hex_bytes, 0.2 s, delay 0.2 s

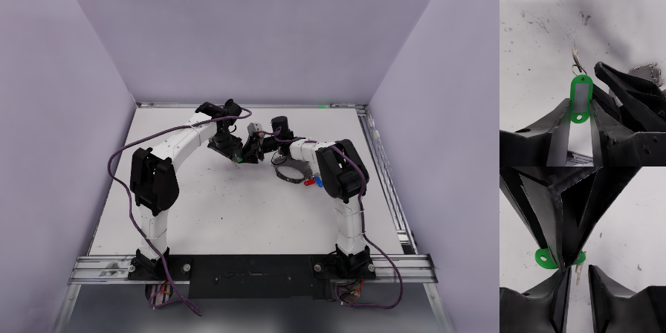R -36 746 491, -97 13 -20, -20 1 98, 17. L -49 720 475, 8 98 16, 54 -17 82, 21. Camera 854, 0 86 52, 100 0 0

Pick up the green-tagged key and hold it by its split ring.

806800801804828801D2A7FF80A7FF7FA7FE801FFF
